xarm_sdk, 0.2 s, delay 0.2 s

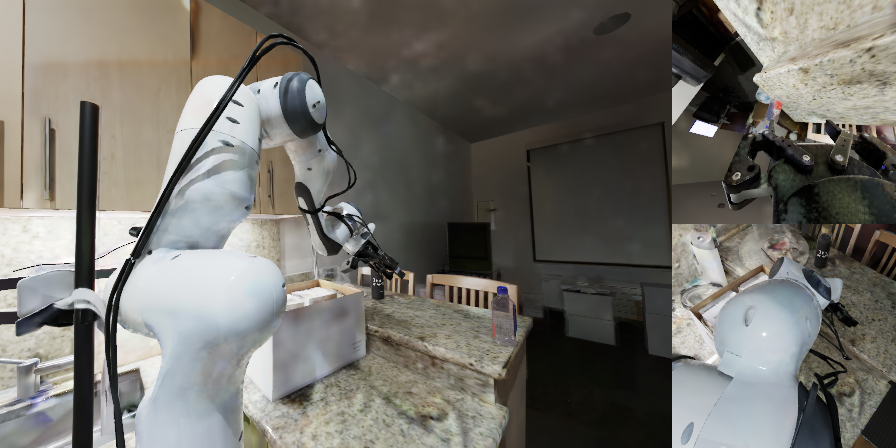R 650 105 329, 52 -53 -67, 52 82 -25, 88. Camera -84 -341 502, 70 71 3, 71 -70 -4
arm.set_servo_cartesian([649.6, 105.4, 329.4, -159.5, 44.1, 162.4])
arm.set_gripper_position(850)

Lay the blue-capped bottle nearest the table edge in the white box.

arm.set_servo_cartesian([714.3, 8.5, 315.1, -169.0, 54.2, 151.1])
